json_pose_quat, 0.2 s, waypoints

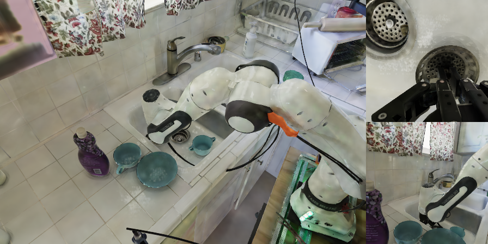R 716 -15 -163, 12 -18 -98, 18 97 -16, 11. Camera 206 568 761, 36 -58 -73, -85 -52 0
{"arm": {"position": [0.716, -0.015, -0.163], "rotation": [0.067, 0.083, 0.991, -0.085], "gripper": 0.011}}

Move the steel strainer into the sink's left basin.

{"arm": {"position": [0.715, -0.014, -0.163], "rotation": [0.063, 0.100, 0.990, -0.082], "gripper": 0.000}}
